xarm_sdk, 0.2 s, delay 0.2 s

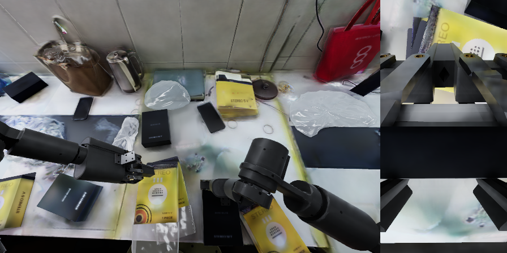R 373 -191 36, 18 0 -98, -3 100 0, 69. L 385 49 158, 3 -48 -88, -94 -32 14, 0. Camera 288 -99 635, 49 4 -87, 4 -100 -3
right.set_servo_cartesian([372.8, -190.8, 36.3, -179.9, 10.5, -178.3])
right.set_gripper_position(751)
left.set_servo_cartesian([385.1, 49.3, 157.6, 170.9, -27.5, -66.8])
left.set_gripper_position(0)

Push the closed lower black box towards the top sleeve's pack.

right.set_servo_cartesian([346.5, -190.5, 35.2, -179.9, 8.9, -178.3])
right.set_gripper_position(763)
left.set_servo_cartesian([376.2, 73.3, 157.0, 168.3, -27.0, -64.8])
